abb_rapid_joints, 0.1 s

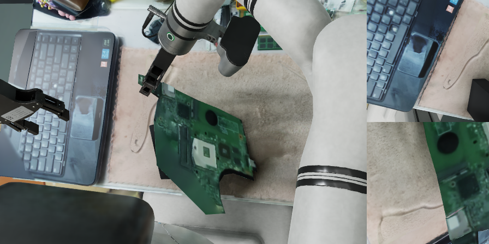R joints 79 94 -141 -44 -55 -76 319, 301 45 139, -32 51 -80, -87 18 47, 31. L joints -41 -65 97 100 72 108 -254, 211 189 230, -26 -32 -91, 37 -90 21, 62. Camera 154 -196 861, 10 23 -97, 8 -97 -22
T_ROB_R: MoveAbsJ [78.6,94.0,-140.8,-44.1,-55.3,-75.7,319.4], vmax, fine, tool0;
T_ROB_R: g_MoveTo 30.8;
T_ROB_L: MoveAbsJ [-41.3,-64.8,96.7,100.1,72.1,107.6,-253.5], vmax, fine, tool0;
T_ROB_L: g_MoveTo 62.2;

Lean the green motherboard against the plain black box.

T_ROB_R: MoveAbsJ [78.5,94.0,-140.8,-44.3,-55.4,-75.3,319.7], vmax, fine, tool0;
T_ROB_R: g_MoveTo 50.2;
T_ROB_L: g_MoveTo 62.7;
